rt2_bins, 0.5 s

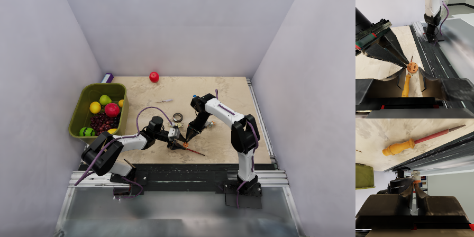R 198 2 142, -50 35 -79, -58 -81 1, 9. L 174 18 126, -12 -97 -19, -99 12 2, 32. Camera -163 31 953, 51 4 -86, 9 -100 1

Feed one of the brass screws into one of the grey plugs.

0 137 123 146 143 94 139 231 134 132 126 127 128 129 255
